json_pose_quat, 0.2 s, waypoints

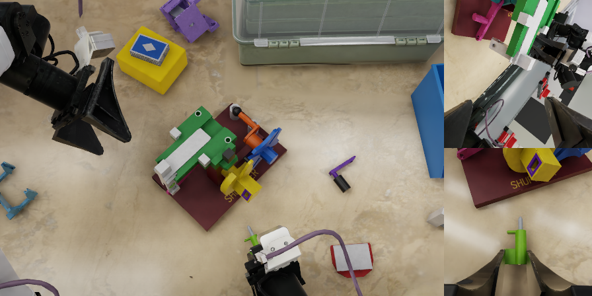R 134 -49 43, 83 37 -42, 41 -91 0, 26. L 290 184 174, -19 -74 -64, -8 -64 76, 89. Camera 1 1 849, 38 1 -93, 0 -100 -1
{"right": {"position": [0.134, -0.049, 0.043], "rotation": [0.112, -0.824, -0.175, -0.528], "gripper": 0.026}, "left": {"position": [0.290, 0.184, 0.174], "rotation": [0.417, 0.903, -0.075, -0.073], "gripper": 0.089}}

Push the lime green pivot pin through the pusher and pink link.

{"right": {"position": [0.134, -0.048, 0.044], "rotation": [0.116, -0.823, -0.172, -0.529], "gripper": 0.000}, "left": {"rotation": [0.416, 0.903, -0.075, -0.073], "gripper": 0.090}}
